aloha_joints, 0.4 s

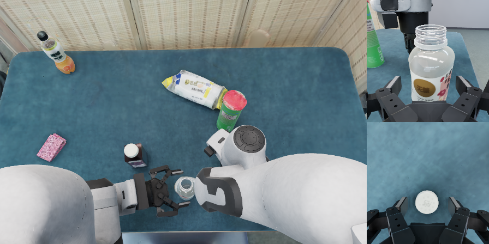R joints 24 11 -9 -157 9 168 -81, 383 -160 28, 1 0 -100, 68 -73 0, 64. L joints -40 13 26 -163 -116 106 128, 313 -16 97, 21 -93 -32, -98 -22 0, 85. Camera 202 -26 875, 39 1 -92, 0 -100 -2
[-0.700, 0.233, 0.446, -2.844, -2.022, 1.843, 2.227, 1.00, 0.415, 0.194, -0.151, -2.735, 0.152, 2.937, -1.420, 0.75]

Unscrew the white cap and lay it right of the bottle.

[-0.582, 0.193, 0.574, -2.903, -1.775, 1.797, 2.253, 1.00, 0.422, -0.130, -0.202, -2.752, -0.050, 2.624, -1.266, 1.00]
